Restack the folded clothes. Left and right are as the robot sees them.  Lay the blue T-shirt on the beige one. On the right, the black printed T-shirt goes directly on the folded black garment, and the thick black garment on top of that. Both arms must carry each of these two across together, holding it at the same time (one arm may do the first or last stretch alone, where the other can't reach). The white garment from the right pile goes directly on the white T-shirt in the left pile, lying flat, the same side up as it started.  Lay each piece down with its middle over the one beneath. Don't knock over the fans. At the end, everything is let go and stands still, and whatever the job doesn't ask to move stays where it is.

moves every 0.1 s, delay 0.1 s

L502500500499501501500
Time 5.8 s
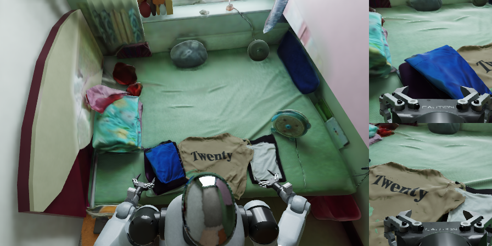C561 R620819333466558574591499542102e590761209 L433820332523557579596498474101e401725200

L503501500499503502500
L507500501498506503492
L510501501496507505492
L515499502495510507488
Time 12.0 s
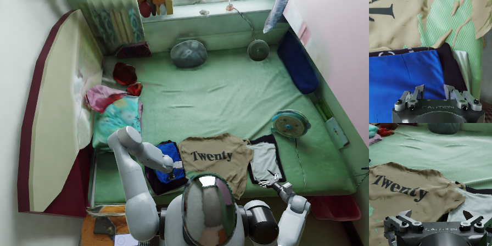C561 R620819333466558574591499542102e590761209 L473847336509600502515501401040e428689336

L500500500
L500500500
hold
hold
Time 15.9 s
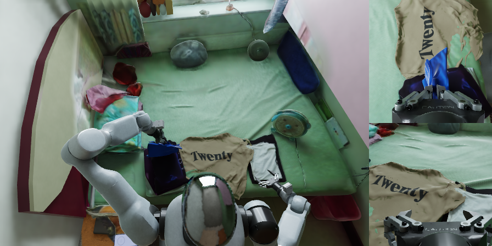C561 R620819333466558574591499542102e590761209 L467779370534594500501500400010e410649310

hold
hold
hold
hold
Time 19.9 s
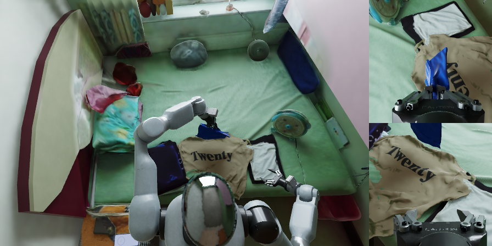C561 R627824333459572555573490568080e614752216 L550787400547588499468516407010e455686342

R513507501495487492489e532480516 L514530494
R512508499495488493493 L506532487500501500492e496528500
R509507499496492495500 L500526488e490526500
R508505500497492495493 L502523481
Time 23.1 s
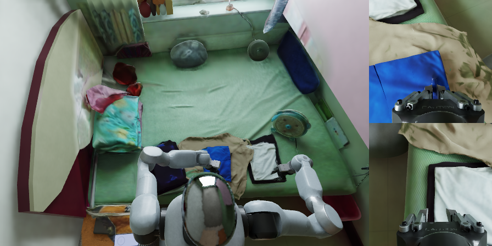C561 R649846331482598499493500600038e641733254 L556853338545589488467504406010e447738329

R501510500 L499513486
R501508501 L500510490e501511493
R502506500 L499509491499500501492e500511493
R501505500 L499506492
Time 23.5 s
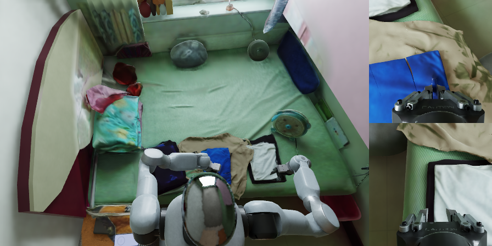C561 R649849331482598499493500600038e640735255 L556857333544589486466502406010e448741327

R501504500 L499505496
R501504500 L499506494499500501492
R502505500 L499507493
R501505500 L499507493
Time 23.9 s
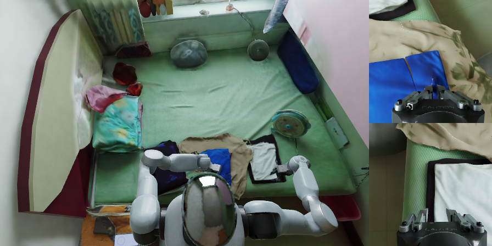C561 R649851331482598499493500600038e639736256 L556858332544589486467501406010e448743326

R501503500 L499506494
L499504497
L499503498
L498503498
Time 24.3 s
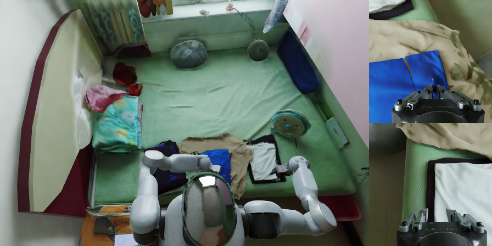C561 R649852331482598499493500600038e639737256 L556859330543589485466501406010e449744326

L498503498
L499503499
L499502499
hold
hold
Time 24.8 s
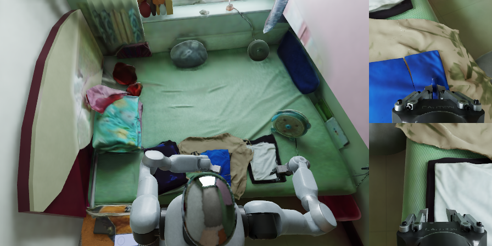C561 R649853331482598499493500600038e639737256 L556860330543589485466500406010e449744326

hold
L500500500499500500514
L500499500499500500511
L500496501500500500521
L501493500500500500515
L501489500500500500512
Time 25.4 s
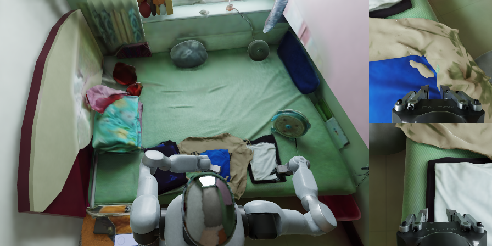C561 R649852331482598499493500600038e639737256 L555860330543589485466500406026e448743326

L502485501500500500505
L501473502500500499506
L499463501500500499505e482488504
L489457501500500499505e473483504
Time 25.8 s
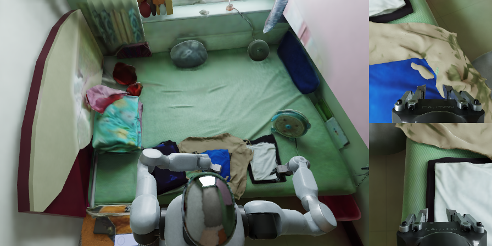C561 R649852331482598499493500600038e639737256 L554852330542589485467500406036e445740327

L483454498
L471458499
L465462497
L459465497
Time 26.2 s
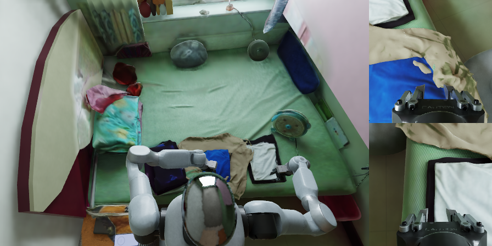C561 R649852331482598499493500600038e639737256 L544836331543589485467500406039e431731328

L459465497
L459465497499501499505e461464492
L459466497499501499505e462462489
L463470498
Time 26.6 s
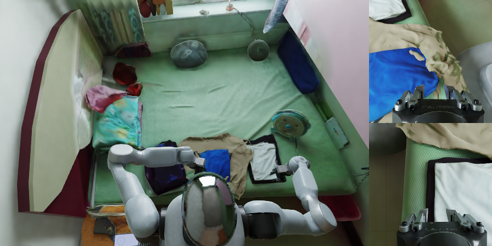C561 R649852331482598499493500600038e639737256 L526822331543589485467500406041e414719324

L468474495
L478481497
L486488498
L495494498
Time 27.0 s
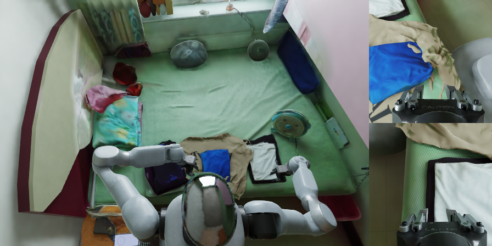C561 R649852331482598499493500600038e639737256 L515814330543589485467500405043e403710319

L499497499e500493502
Le502494503
hold
L501499499
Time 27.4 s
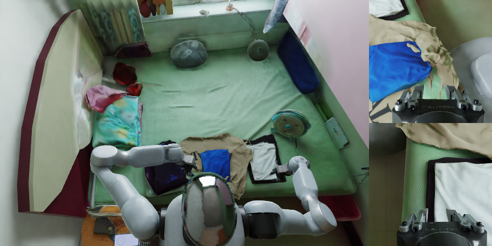C561 R649852331482598499493500600038e639737256 L513813330543589485467499406043e402707318

L502498500
hold
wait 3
R500502500
R500505500
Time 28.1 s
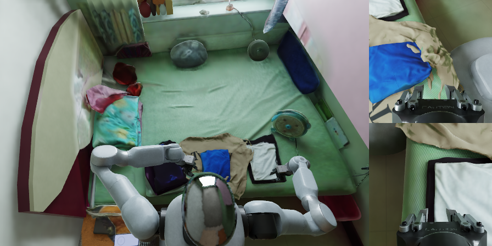C561 R649852331482598499493500600038e639737256 L513813330543589484467500406043e402707318

R499506500
R499506500
R499506500
R499505500
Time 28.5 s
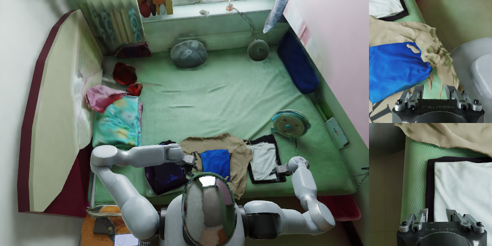C561 R649854331482598499494500600038e638738257 L513812330543589484467500406043e402707318

R499506500
R499507500
R499506499
R500506499
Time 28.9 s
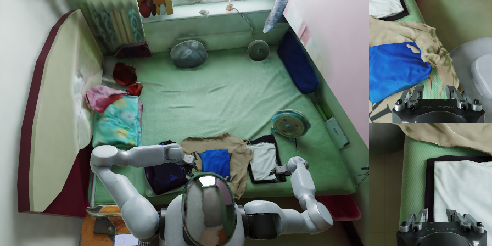C561 R649857332482598499494500600038e637740258 L513812330543589484467500406043e402707318

R500506500
R499507500
R500507500
R500507500
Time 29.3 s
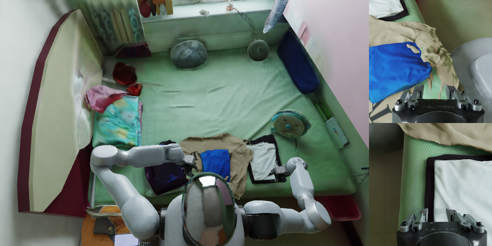C561 R649859332482598499493500600038e636741259 L513812330543589484467500406043e402707318

R500506499
R499506499
R500507500
R500500500
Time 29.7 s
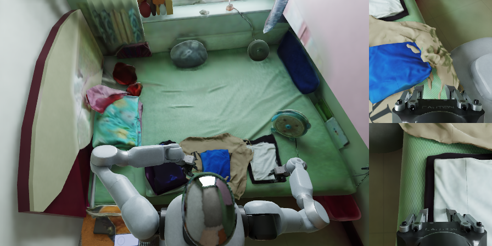C561 R649861332482598499493499600037e636742259 L513812330543589484467500406043e402707318

R500500500
R500500499
hold
hold
R499501499500499500463
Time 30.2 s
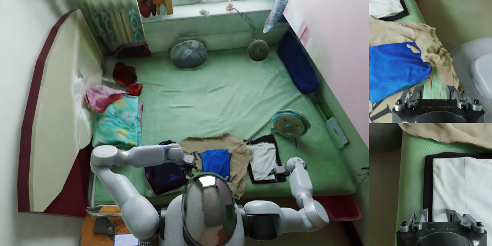C561 R649861332482598499494499600037e636742260 L513812330543589484467500406043e402707318

R499501499500499500463
R500502499500500500475
R500502500500500500492
R500501500500500500492
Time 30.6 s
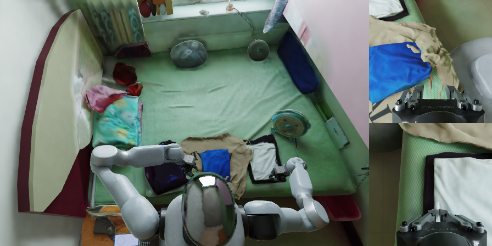C561 R649861332482598499493499600009e636742260 L513812330543589484467500406043e402707318

R500500500500500500492
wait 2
R500497500 L495499497
R500494501 L491497495
R501485502 L482494490
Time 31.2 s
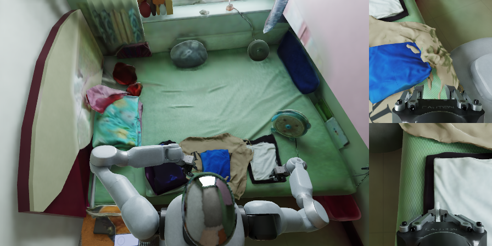C561 R649860332482598499493500600009e636742260 L512812329543589484467500406043e401707317

R502479503 L476491486
R503473505 L472489483
R502471505 L471488481e477482475
R502473504 L473489482e479483475
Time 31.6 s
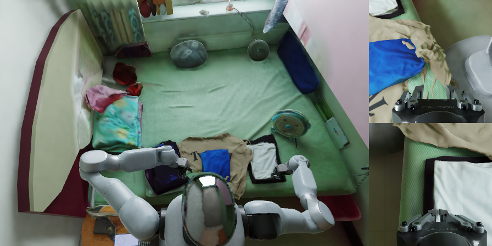C561 R650852333482598499493500600009e639737258 L502808324543589485467500406043e393702309

R503471504 L473490483500500501500
R503467505 L471490482501499500500
R504469506 L474490483
R503469506 L478495485501498500500
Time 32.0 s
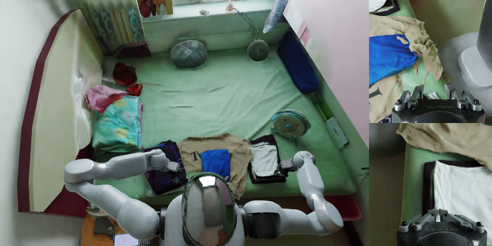C561 R651839335482598499493500600009e642730256 L491803318543589486467501405043e384697296

R502467505e512472501 L481498489503497500500
R503466507e512469502 L482500489504497500500
R504467506 L486503493505496499500
R501466507 L489507495506494499500
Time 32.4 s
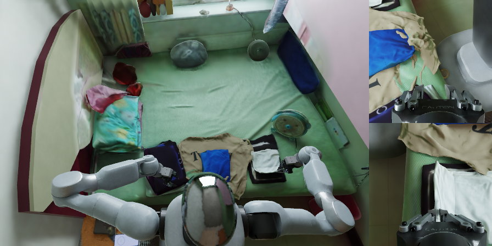C561 R653826337482598499493500600009e646720256 L483803314544590492471506404043e378695283

R502466509 L490509494506493500500
R502466510 L492511495507493499500
R500465510e506473505 L493513497508493499500
R500465511e506472505 L494514496507492499500
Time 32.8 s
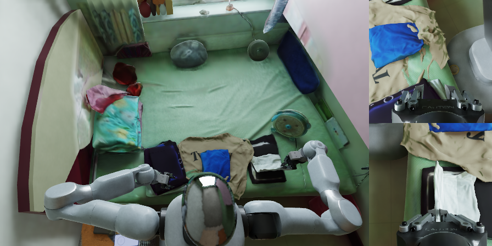C561 R653813340482598499493500600009e648713257 L479806315545589507481517403043e375696272

R502466510 L494513497507492499500
R499467509 L493514497508492500500
R499466512 L493514497507493500500
R500464513 L493514496507493499500
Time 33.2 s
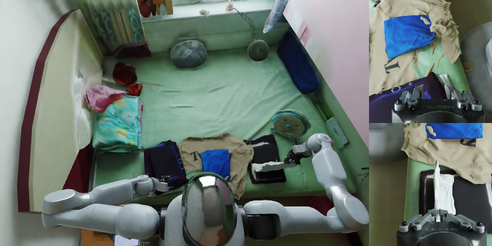C561 R653799343482598498493501600009e650706259 L476812315544587524492530405043e374697267

R499463513e501488505 L492515499509491499500
R500467512e502486505 L492515497507492500500
R502470509 L491518497508492500500
R500471509 L489520500511490500500
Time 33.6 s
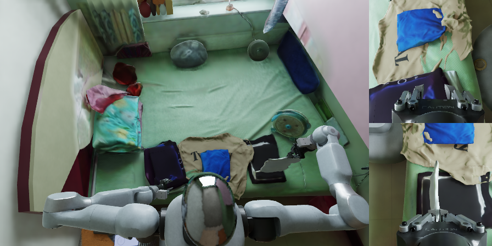C561 R653786347482598499493500600009e650702261 L474817316541582540504542409043e375700267

R502476508 L487524496511489500500
R501483506 L488524497511489500500
R499491504 L488527496510490500500e509535513
R500495502 L490528498509492500500e511538509
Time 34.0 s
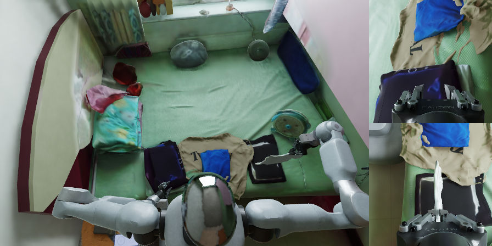C561 R653778349482598500493499600009e651696262 L470825316534572560519557420043e377710274

R500497501 L491528500506494500500
R500498501 L494525501504496501500
R500498501 L495521501503497501500
L497516500
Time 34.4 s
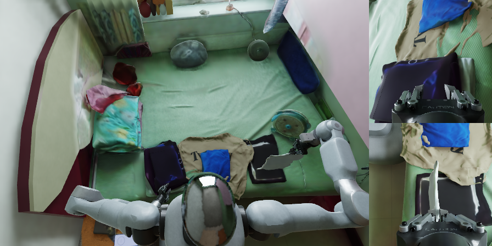C561 R653778349482598499493500600009e651695263 L467835316529567568525564427043e381722278

L497513500
L498511500
L498509500
L498508500
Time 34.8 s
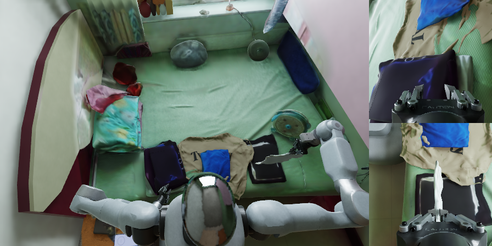C561 R653777350482598499493499600009e651694263 L467840316528567569526564428043e383726279

L498505500
L498505499
L498506499
L499507499
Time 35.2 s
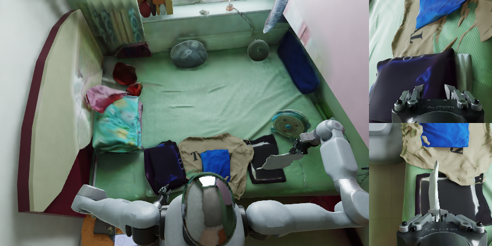C561 R653777350482598499493500600009e651694263 L467842316528567569526564428043e384728279

L499504500
L498502500
hold
hold
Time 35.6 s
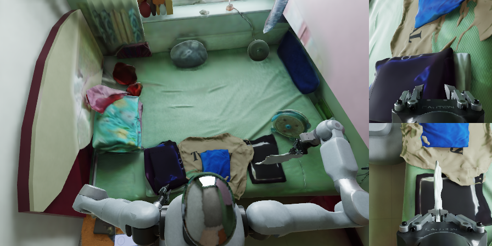C561 R653777350482598499493500600009e651694263 L467843316528567569526564428043e385729280

hold
hold
hold
hold
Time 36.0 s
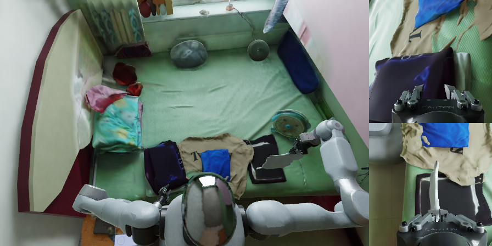C561 R653777350482598499493500600009e651694263 L467843316528567569526564428043e385729280

hold
hold
hold
hold
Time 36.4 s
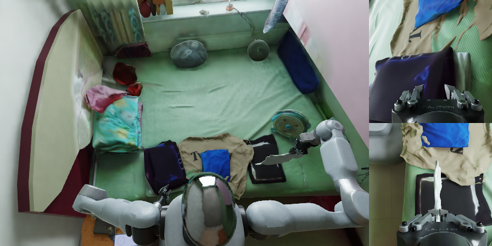C561 R653777350482598499493500600009e651694263 L467843316528567569526564428043e385729280

hold
hold
hold
hold
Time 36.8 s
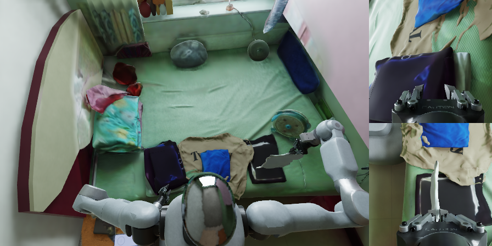C561 R653777350482598499493500600009e651694263 L467843316528567569526564428043e385729280

hold
hold
hold
hold
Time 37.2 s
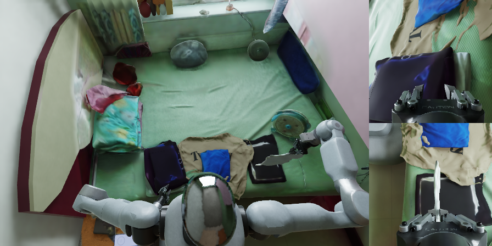C561 R653777350482598499493500600009e651694263 L467843316528567569526564428043e385729280

hold
hold
hold
hold
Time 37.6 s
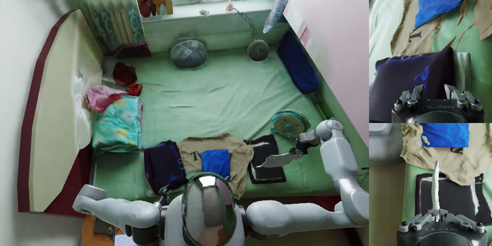C561 R653777350482598499493500600009e651694263 L467843316528567569526564428043e385729280

hold
hold
hold
hold
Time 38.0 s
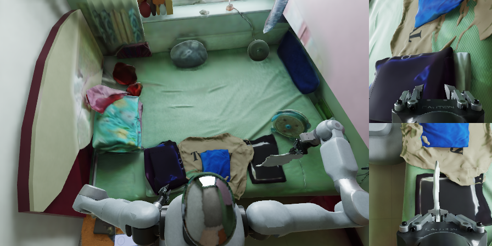C561 R653777350482598499493500600009e651694263 L466843316528567569526564428043e385729280

hold
hold
hold
hold
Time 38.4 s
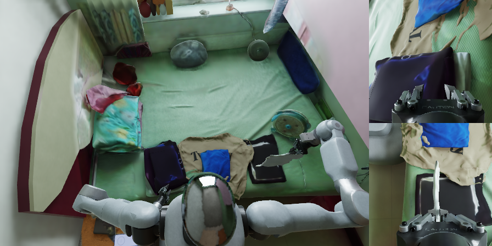C561 R653777350482598499493500600009e651694263 L466843316528567569526564428043e385729280

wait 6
R496500502
R491500504
R480499509501499500492
R472498513
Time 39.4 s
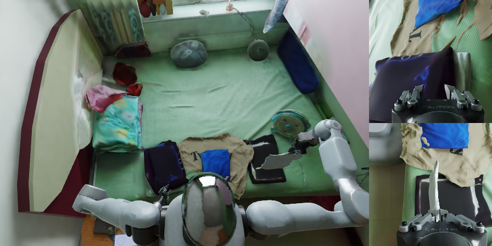C561 R650777351482598499493500600009e651694264 L466843316528567569526564428043e385729280

R467498516502498500492
R466498516
R468498514501498500492
R468498514
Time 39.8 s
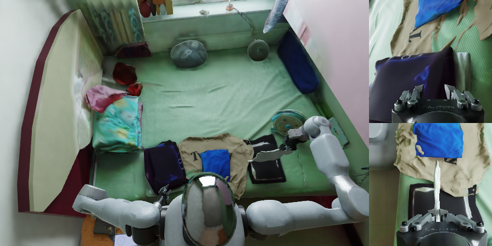C561 R639777356482598501492498600009e650695266 L466843316528567569526564428043e385729280

R468498515501498500492
R466498515
R479498510
R479498510502499500492
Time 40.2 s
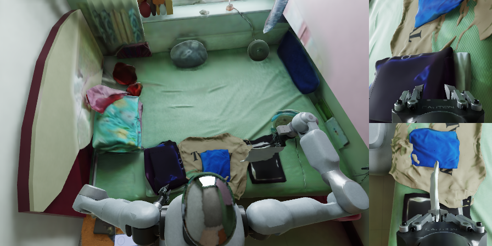C561 R625776362481598501490497599009e649698273 L466843316528567569526564428043e385729280

R474497514
R464497516502498500492
R478498510e498497511
R479497510e498495511
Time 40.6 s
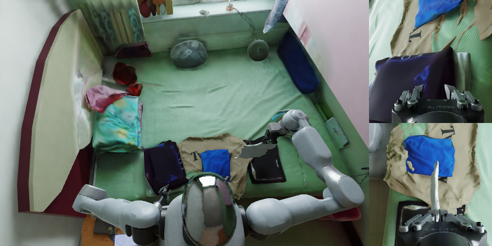C561 R614776367481598503489495599009e648699278 L466843316528567569526564428043e385729280

R474497513501499500492
R465498516502498500492
R480499509
R480499509501499500492
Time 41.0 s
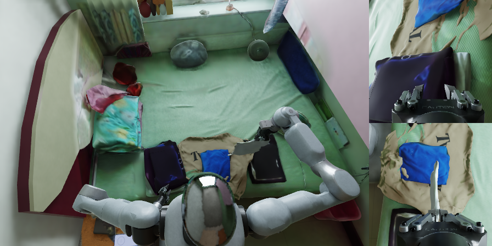C561 R603775371481598504488493599009e646699284 L466843316528567569526564428043e385729280

R474498513
R465498515501498500492
R479498509e495493514
R480498510501499500492e495491513
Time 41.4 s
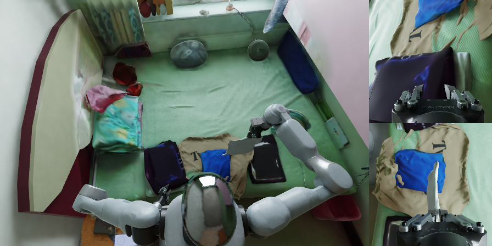C561 R593775376481598505486493599009e643700291 L466843316528567569526564428043e385729280

R475497514502500500492
R466498515502498500492
R480499508
R480499510
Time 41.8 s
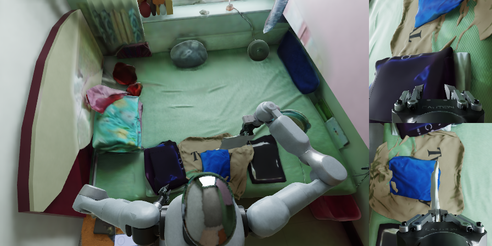C561 R583774380481598506485491598009e641698297 L466843316528567569526564428043e385729280

R474498514501500500492e489492520
R466498516e486491524
R482498510
R481498510501499500492
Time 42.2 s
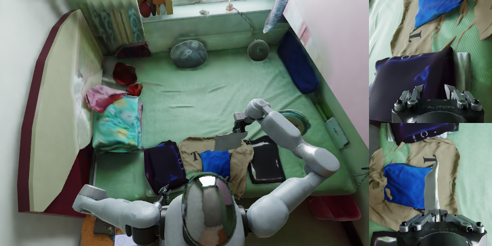C561 R571773385480598507484490598009e635696306 L466843316528567569526564428043e385729280

R474498513
R466498516502499500492
R481498511e490489513
R481500510e489488513
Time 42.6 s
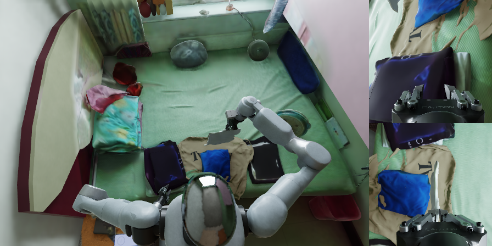C561 R562773389480598508483489598009e631696312 L466843316528567569526564428043e385729280

R476502514502499499492
R472503511
R479511506
R481520505
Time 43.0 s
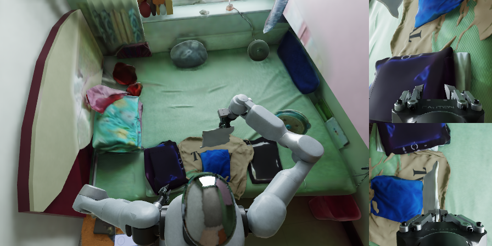C561 R551774394480598510481486597009e625694319 L466843316528567569526564428043e385729280

R487529494501500500492e497506503
R496533487e505508494
R501525486500500500492
R501523483501499500492
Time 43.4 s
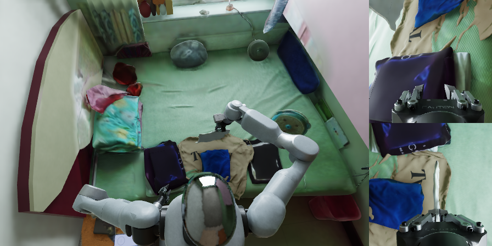C561 R546784392480597511481485597009e624697320 L466843316528567569526564428043e385729280

R504525479503500500492
R504528475502500500492
R503527473502499501492
R503526473503499501492
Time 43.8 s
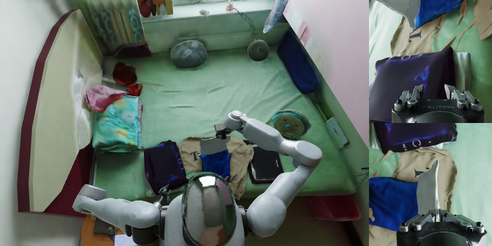C561 R548794385479597515482481596009e628701315 L466843316528567569526564428043e385729280

R505528470503500500492
R502517480
R502516479501499500493
R503520478504500501492
